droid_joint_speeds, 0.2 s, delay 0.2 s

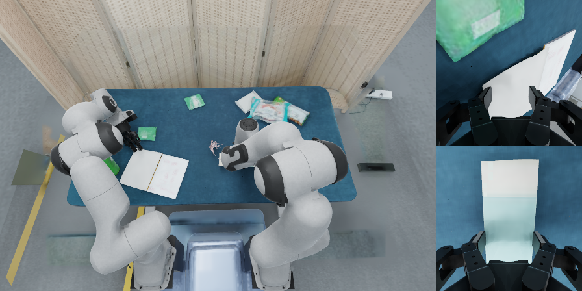R joints 17 9 -1 -151 0 159 64, 416 -137 61, 0 0 -100, -100 5 0, 63. L joints 31 51 -11 -85 -5 89 4, 486 395 36, -57 -47 -67, -21 -71 68, 51. Camera -106 -22 1211, 46 0 -89, 0 -100 0

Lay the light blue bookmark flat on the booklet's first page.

[0.08, 0.03, 0.12, 0.06, 0.02, -0.06, -0.20, 0.51, 0.00, 0.00, 0.00, 0.00, 0.00, 0.00, 0.00, 0.39]
